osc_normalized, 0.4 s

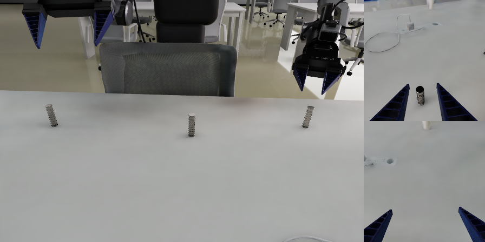R 438 -223 232, 81 12 -57, 13 -99 -2, 103. L 334 321 99, 86 -42 -30, -44 -90 0, 45. Camera 901 3 332, -86 -2 -51, -2 100 0

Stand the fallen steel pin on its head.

[0.000, 0.000, 0.000, 0.000, 0.000, 0.000, -1.00, -0.067, 0.058, -0.083, -0.003, 0.005, -0.051, 0.16]
